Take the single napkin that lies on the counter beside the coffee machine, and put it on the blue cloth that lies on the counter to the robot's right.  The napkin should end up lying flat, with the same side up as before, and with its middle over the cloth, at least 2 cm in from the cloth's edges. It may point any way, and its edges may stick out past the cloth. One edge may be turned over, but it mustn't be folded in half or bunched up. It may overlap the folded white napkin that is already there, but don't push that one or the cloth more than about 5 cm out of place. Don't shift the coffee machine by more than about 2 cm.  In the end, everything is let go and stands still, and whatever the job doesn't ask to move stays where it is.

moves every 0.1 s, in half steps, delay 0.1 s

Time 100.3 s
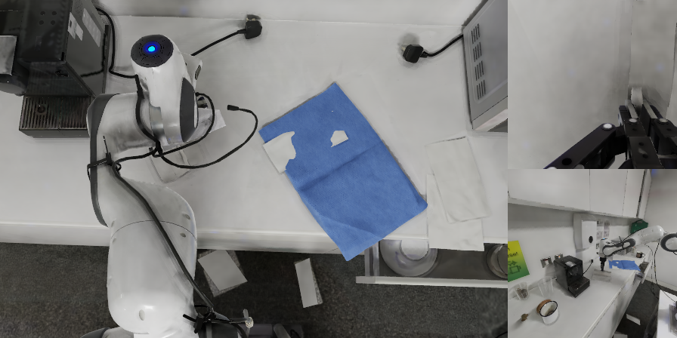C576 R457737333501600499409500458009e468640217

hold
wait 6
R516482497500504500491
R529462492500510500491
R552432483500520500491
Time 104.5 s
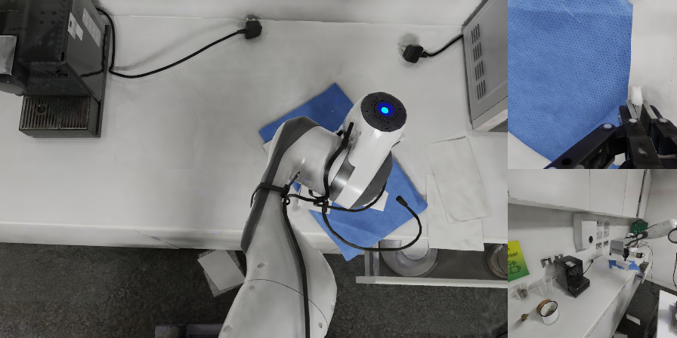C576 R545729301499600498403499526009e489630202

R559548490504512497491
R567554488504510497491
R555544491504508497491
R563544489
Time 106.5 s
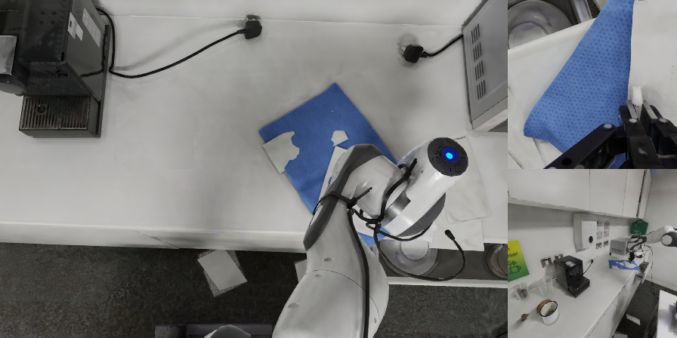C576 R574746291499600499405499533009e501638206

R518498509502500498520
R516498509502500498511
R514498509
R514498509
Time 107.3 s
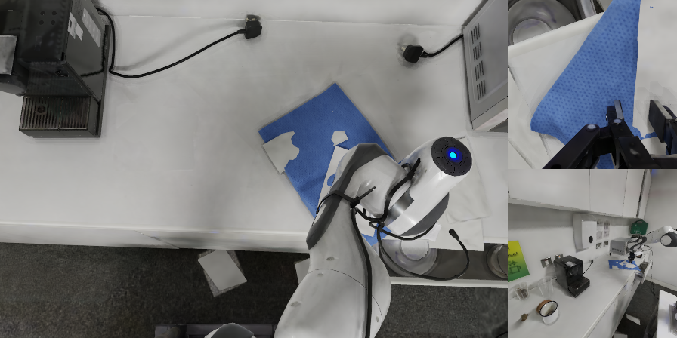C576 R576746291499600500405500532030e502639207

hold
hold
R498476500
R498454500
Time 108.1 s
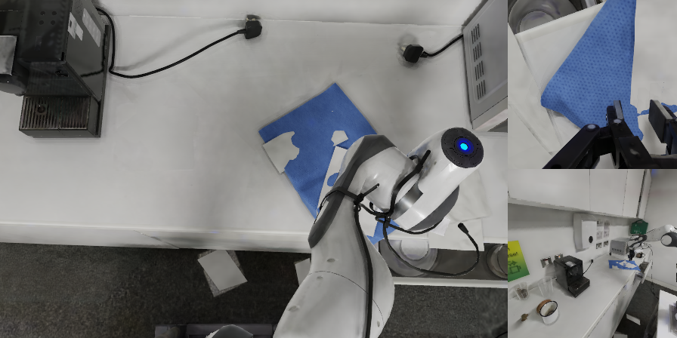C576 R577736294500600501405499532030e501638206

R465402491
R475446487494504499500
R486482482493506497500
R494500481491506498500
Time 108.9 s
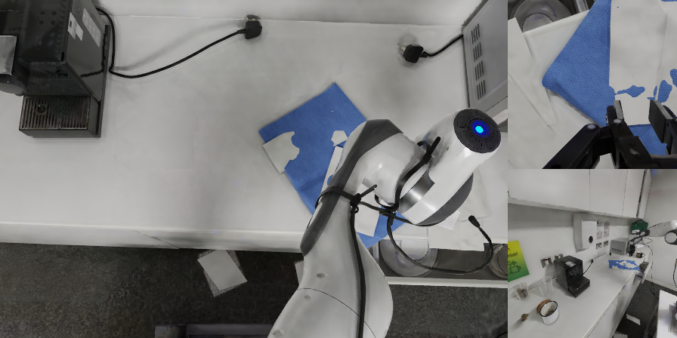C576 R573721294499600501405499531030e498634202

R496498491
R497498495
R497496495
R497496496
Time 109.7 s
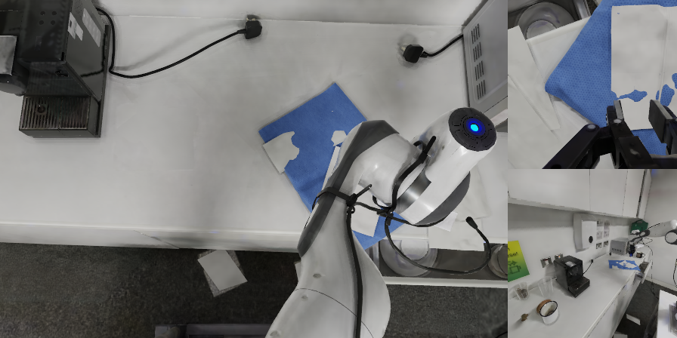C576 R572721293500600499405500533030e497633202

hold
hold
hold
hold
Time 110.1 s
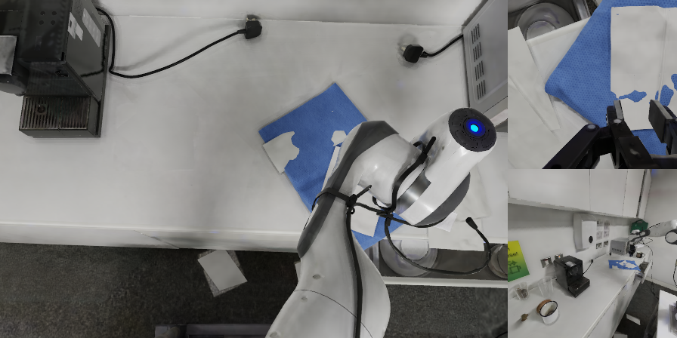C576 R572721293500600499405500533030e497633202

hold
hold
hold
hold
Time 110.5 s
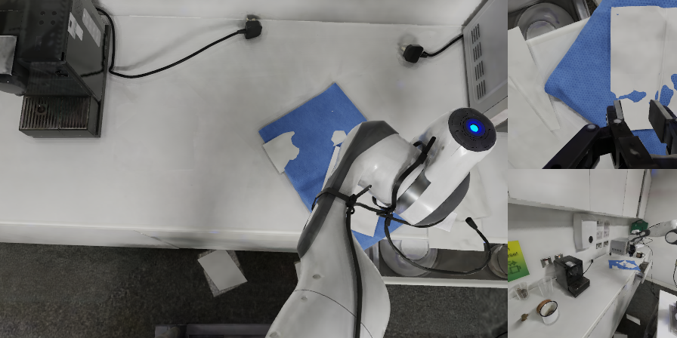C576 R572721293500600499405500533030e497633202

hold
hold
hold
hold
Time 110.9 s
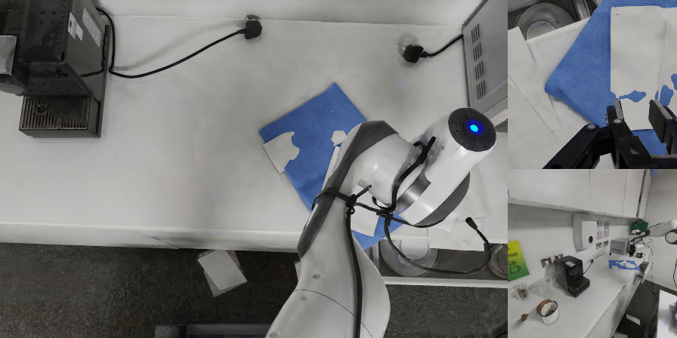C576 R572721293500600499405500533030e497633202

done
